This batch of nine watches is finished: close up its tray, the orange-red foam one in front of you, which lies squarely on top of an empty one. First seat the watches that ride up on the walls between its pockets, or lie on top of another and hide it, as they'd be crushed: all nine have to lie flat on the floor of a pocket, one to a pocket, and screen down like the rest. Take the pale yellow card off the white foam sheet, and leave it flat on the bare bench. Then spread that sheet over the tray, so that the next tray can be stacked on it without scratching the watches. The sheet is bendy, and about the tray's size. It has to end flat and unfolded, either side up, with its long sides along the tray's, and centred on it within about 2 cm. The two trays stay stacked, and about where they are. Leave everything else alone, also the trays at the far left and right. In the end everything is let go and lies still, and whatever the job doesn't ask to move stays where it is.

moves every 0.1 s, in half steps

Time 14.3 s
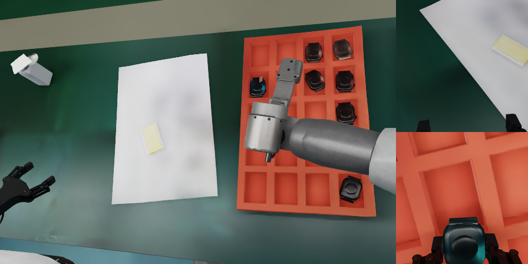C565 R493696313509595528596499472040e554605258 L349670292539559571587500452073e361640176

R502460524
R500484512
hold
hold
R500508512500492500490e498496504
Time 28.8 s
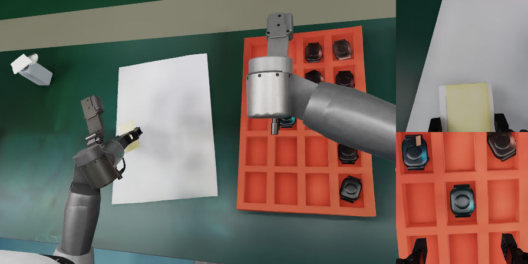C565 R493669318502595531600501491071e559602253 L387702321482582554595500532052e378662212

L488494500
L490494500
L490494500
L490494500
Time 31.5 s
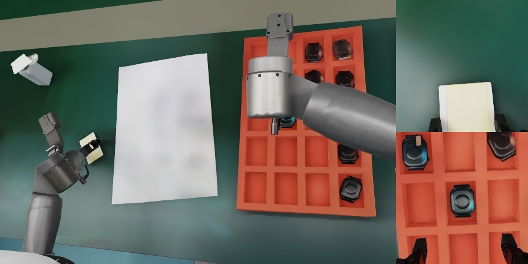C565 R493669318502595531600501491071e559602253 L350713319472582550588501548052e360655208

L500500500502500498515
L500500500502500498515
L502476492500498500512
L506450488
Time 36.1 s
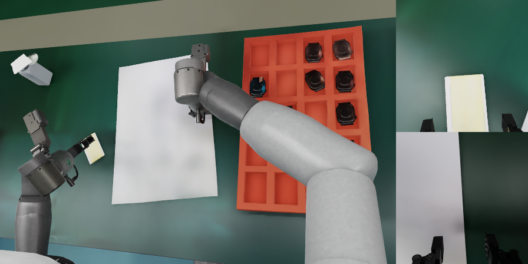C565 R444710332489599512599510503040e508624271 L352699316472582550587500549066e363656206

R498514498
R498514498500498500500
R498514498
R498514498e492512494
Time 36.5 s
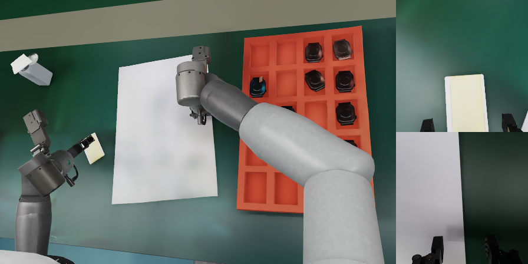C565 R444713332489599512599510504040e507625271 L352699316472582550587500549066e363656206

R498514498e492512494
R496514496
R498512498
R500510498
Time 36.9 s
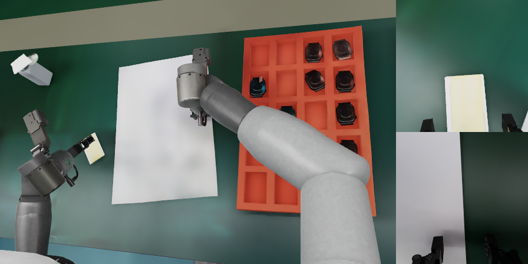C565 R443714333489599512599510504040e506626270 L352699316472582550587500549066e363656206

R500500500
R500500500
R500498500
R500496500
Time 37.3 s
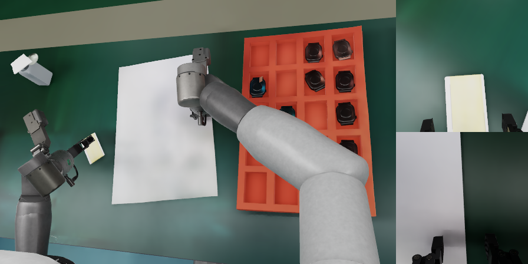C565 R443714333489599512599510504040e506626270 L352699316472582550587500549066e363656206

hold
hold
hold
R500498498502498500460
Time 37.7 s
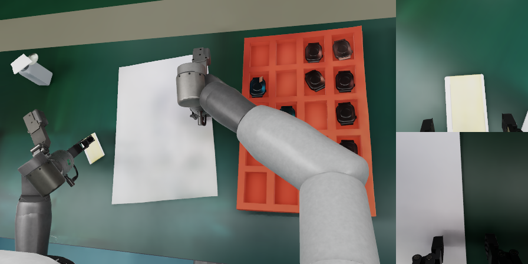C565 R443714332489599512599510504034e506626270 L352699316472582550587500549066e363656206

R500502496502498500460
R502508498500498500473
R502510498500500500493
R504508498500500500493
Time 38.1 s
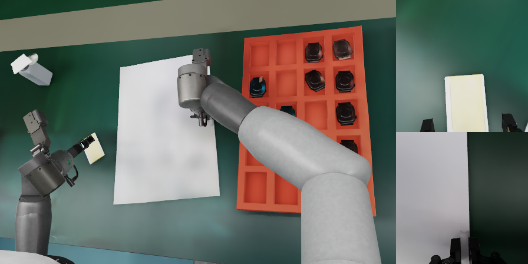C565 R443715332489599512599511505008e506627270 L352699316472582550587500549066e363656206

R500506498500500500493
R502504498
R502504498
R504472498498500508493
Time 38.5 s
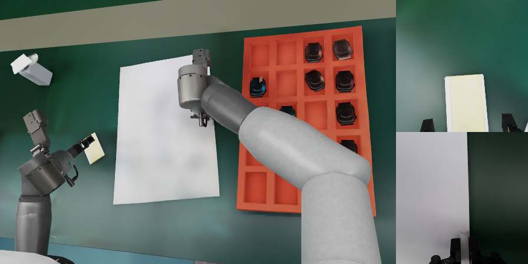C565 R443714332488599512599512505008e508626270 L352699316472582550587500549066e363656206

R506440498498502516493
R514410504502504524493
R514398502502502530493
R522404500502504534493
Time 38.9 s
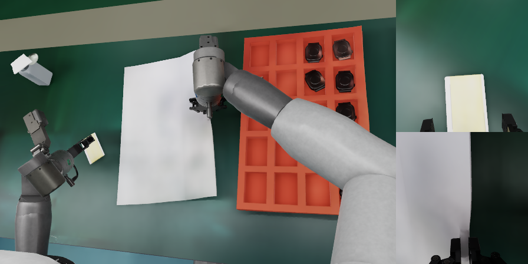C565 R445697331470595511595530503008e523625268 L352699316472582550587500549066e363656206

R526414498502504536493e580508463
R530428494502504536493e571518455
R528434490500504536493
R530436490500502536493
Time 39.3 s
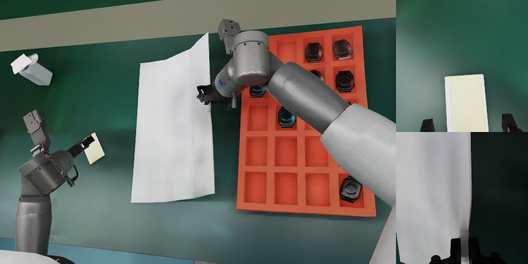C565 R450682330446584512584554502008e537626260 L352699316472582550587500549066e363656206

R530434492502504536493
R532436492500504536493
R530436490500504536493
R532436492500504536493
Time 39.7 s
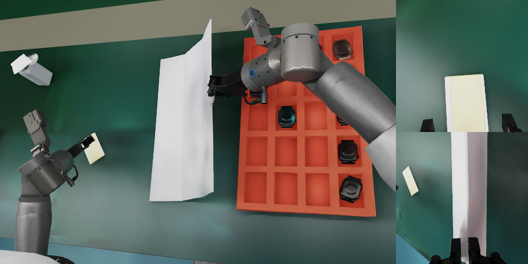C565 R456668328426566514567574500008e548626251 L352699316472582550587500549066e363656206

R532436490500504536493
R532436492500504534493
R530436490500504534493
R530436492502504536493
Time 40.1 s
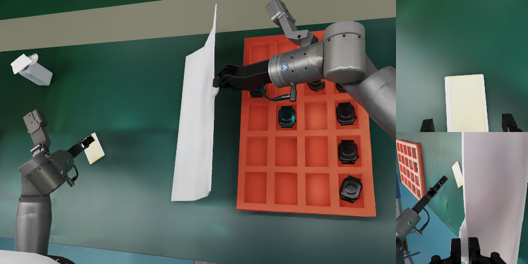C565 R461654326412545516545589499008e554627244 L352699316472582550587500549066e363656206

R532436490502504536493
R522466494500502520493e520486482
R508494498e514482498
R502504502
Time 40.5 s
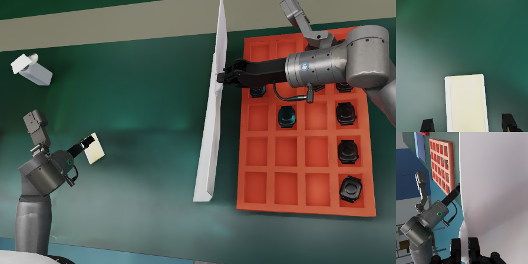C565 R464648325407533516534594499008e557626240 L352699316472582550587500549066e363656206

R502500504
R504500504
R504500504
hold
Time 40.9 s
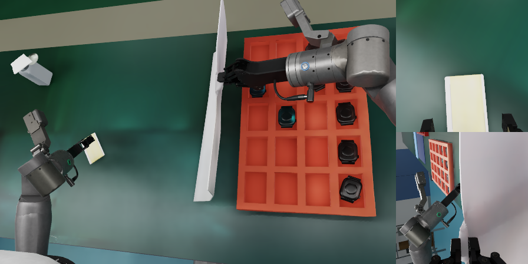C565 R464648325407534517534594499008e557625240 L352699316472582550587500549066e363656206

hold
hold
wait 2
R518534498498502486493e506492498
R574616497497502450493e518478494
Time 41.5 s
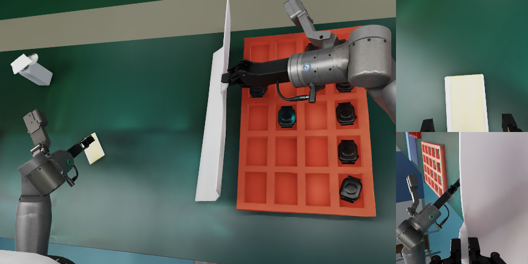C565 R468654326411543517543590498008e558624240 L352699316472582550587500549066e363656206

R660694488495500410493e530460490
R748716479493502386493e536448482
R668622484495502430494e524466486
R688590476493502434500e522468486
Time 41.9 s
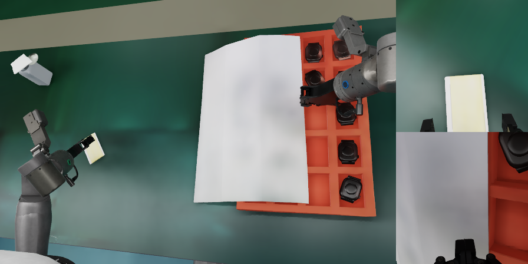C565 R507688322454587516588547495000e564616237 L352699316472582550587500549066e363656206

R734586469493502418500e522464482
R704556471493504434500e520470482
R500500500500500500500
R500500500500500500500
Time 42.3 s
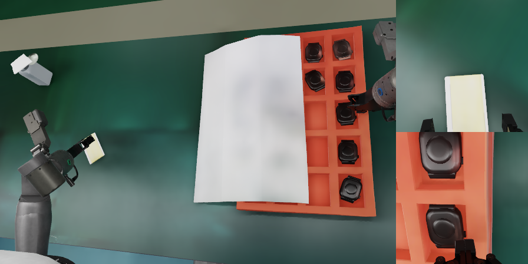C565 R532697319481597514598520492000e566612235 L352699316472582550587500549066e363656206

R526506494498498490500
R526506492498500492500
hold
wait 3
R476484504500500500540
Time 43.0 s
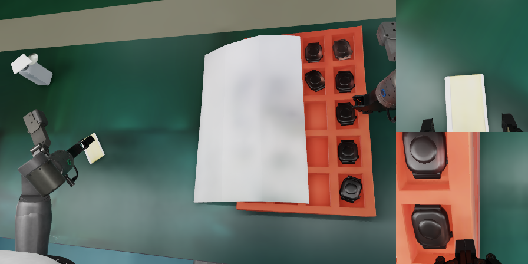C565 R535697319486598513598516492004e566612236 L352699316472582550587500549066e363656206

R456468507500500500540
R434468513500498498531
R426478511498496492512
R436488507498496494500e483488540
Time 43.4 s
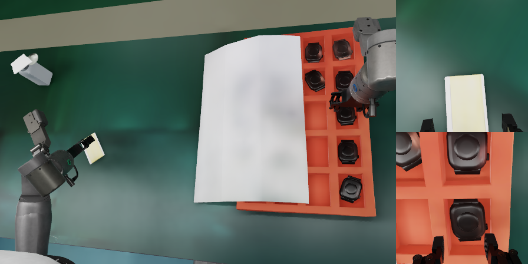C565 R524692320489599512599512492039e564611241 L352699316472582550587500549066e363656206

R436492509498496494500e481484544
R442494507496496490500
R434494507496494492500
R462496506
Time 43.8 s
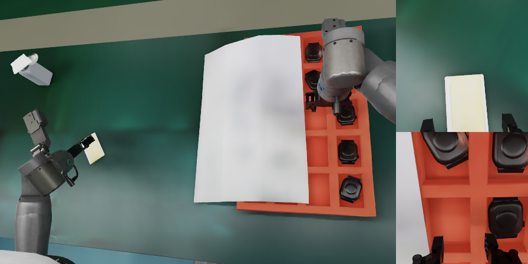C565 R514692321495599509600506494040e560609249 L352699316472582550587500549066e363656206

R470498504498498496500
R472498504e486480530
R466498504498498496500e484476532
R480496506500500494500
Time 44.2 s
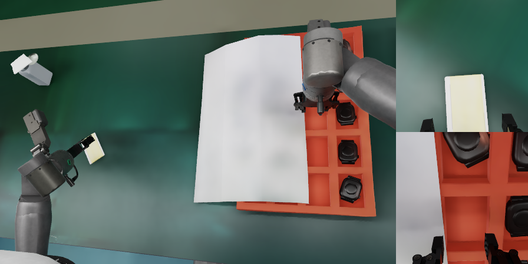C565 R509691321498600508600502494040e557608253 L352699316472582550587500549066e363656206

R478498506
R478500502498498500500
R480502500e482538502
R478502498498500500500
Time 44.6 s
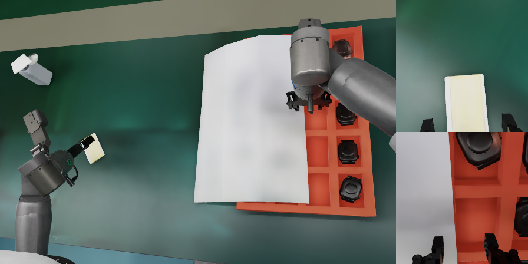C565 R506691322500600508600500494040e554613254 L352699316472582550587500549066e363656206

R482502500
R480502500
R492502500
R496502498
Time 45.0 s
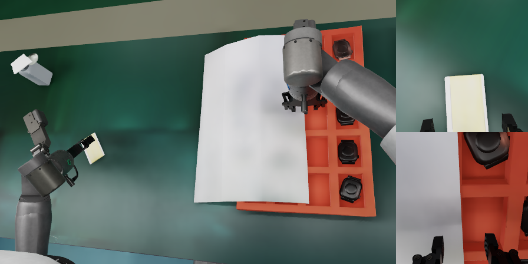C565 R504691322501600507600500494040e553616254 L352699316472582550587500549066e363656206

hold
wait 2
R498514500
R498524500
R500526498
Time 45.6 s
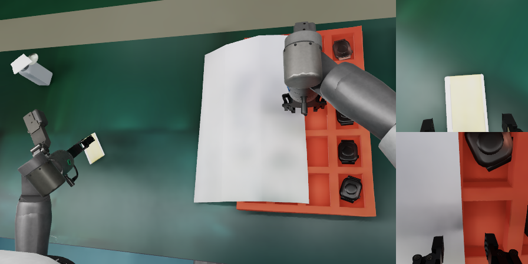C565 R504694322500600507600500494040e552616254 L352699316472582550587500549066e363656206

R500516498e504474510
R500514498e506468514
R510508504
R508512502
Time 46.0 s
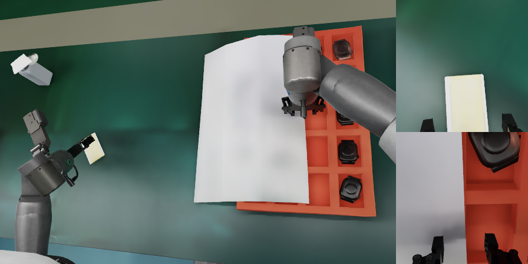C565 R503697322500600507600500494040e552613256 L352699316472582550587500549066e363656206

R504512502
R502516500e500490506
R500516500e498488508
R502506502
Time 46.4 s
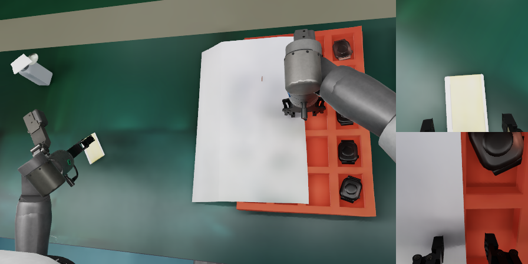C565 R503699322500600507600501494040e552612256 L352699316472582550587500549066e363656206

R502502502
R502502502
R502502502
R502502502
R502502502
R502502502
R502502502
R502502502
R502506502500500498460
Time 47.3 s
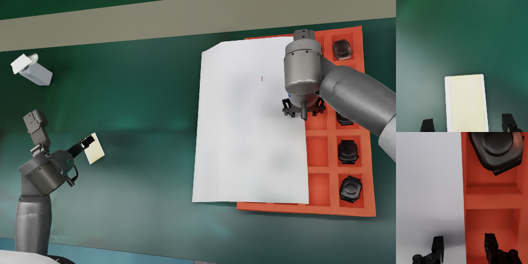C565 R503699322499600507600501495034e552612257 L352699316472582550587500549066e363656206

R502508502500500498460
R512510500500500498473
R506510498500500500492
R506508498500500500492
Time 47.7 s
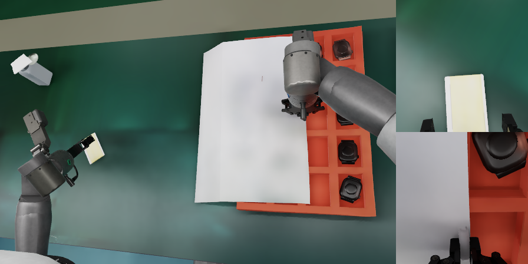C565 R503700322499600507600501495009e552612257 L352699316472582550587500549066e363656206

R506506498500500498492
R506506498
R506506498
R508486498
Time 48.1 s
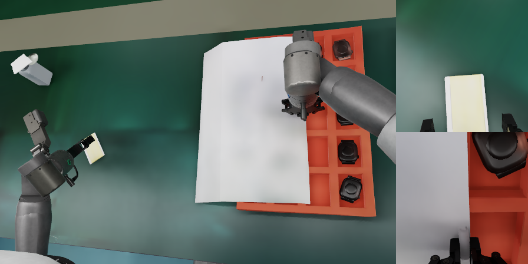C565 R503700322500600507600501495009e552612256 L352699316472582550587500549066e363656206

R512466498500502500492
R524452498500502506492
R538446498502500510492e538462472
R528466500502500506492e526472480
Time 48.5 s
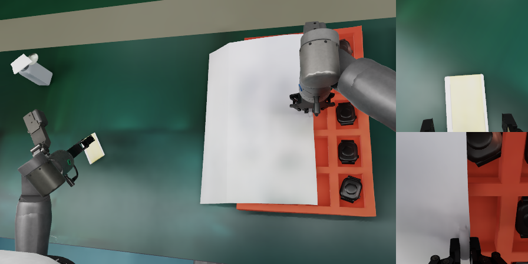C565 R508692321496600507600505494009e557608254 L352699316472582550587500549066e363656206

R514488502
hold
hold
hold
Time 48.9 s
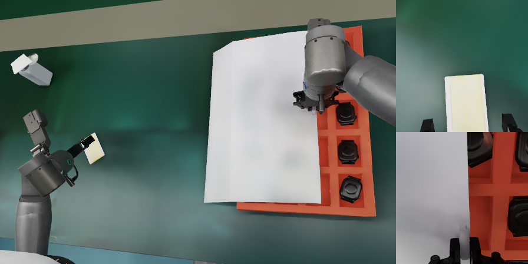C565 R509691321495600507600505494009e558607253 L352699316472582550587500549066e363656206

R504502500e502498498
R520508504502500502492e508490492
R546514509504500504492e516480486
R574518509504502504492e524472480
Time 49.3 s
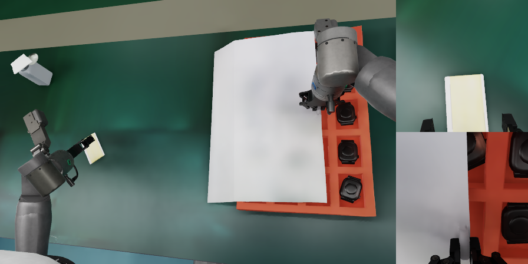C565 R513693322492599509600509495009e560605251 L352699316472582550587500549066e363656206

R590520503e524468476
R598518495500504502492e524466474
R596514487498504506492e524468472
R590512481498504504492e522472472
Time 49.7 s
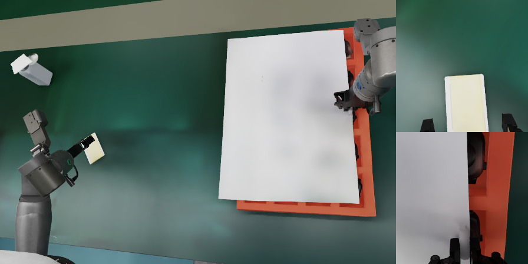C565 R530697320488599509599513494009e564599246 L352699316472582550587500549066e363656206

R572508479498504502492e516478478
R546502485e510486486
R524500494e504494494
R508498500
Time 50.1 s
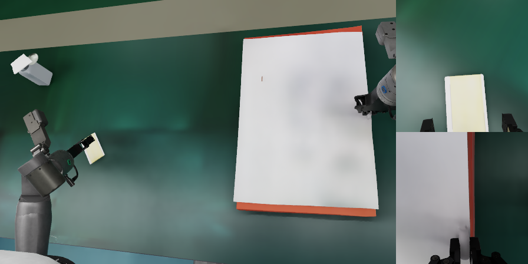C565 R537698318487599508599514493009e566597243 L352699316472582550587500549066e363656206

R506498500
R506498502
R504500500
R504500500
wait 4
R500498502498500502532
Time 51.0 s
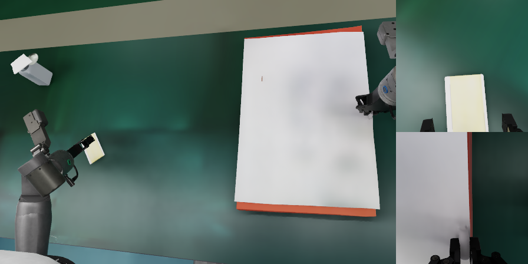C565 R538698318487599508599514493012e567596243 L352699316472582550587500549066e363656206

R500498502498500502532
R502474502502500500525
R500450500504500502507
R516428500512502504500
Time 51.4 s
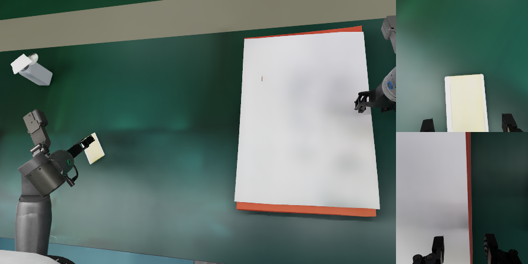C565 R539691318486599510599514492039e568594240 L352699316472582550587500549066e363656206

R528420500520504506500
R534418500522504508500
R532418498522504508500e523472428
R518450498514502504500e513480458
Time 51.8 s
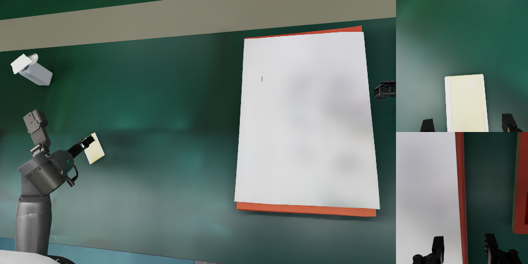C565 R545676318483595525598520492039e573589227 L352699316472582550587500549066e363656206

R506482500
R496498500
hold
hold
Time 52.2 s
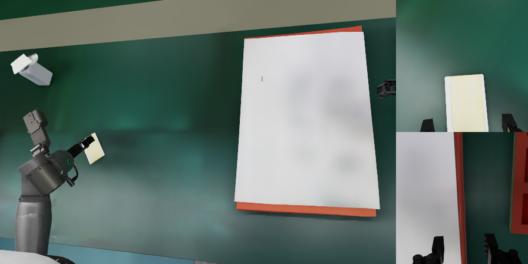C565 R545675318482595526598520492039e574589226 L352699316472582550587500549066e363656206

hold
hold
hold
hold
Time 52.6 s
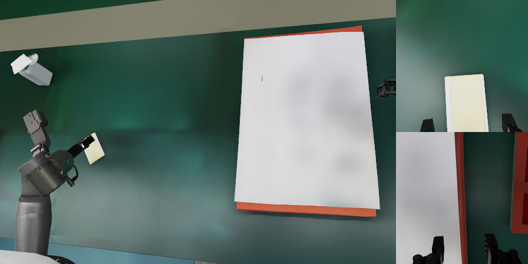C565 R545675318482595526598520493039e574589226 L352699316472582550587500549066e363656206

hold
hold
hold
hold
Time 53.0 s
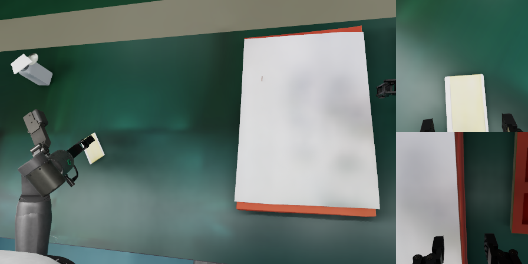C565 R545675318482595526598520493039e574589226 L352699316472582550587500549066e363656206

hold
hold
hold
hold
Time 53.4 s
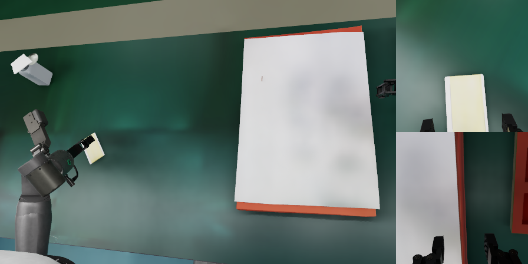C565 R545675318482595526598520493039e574589226 L352699316472582550587500549066e363656206

done
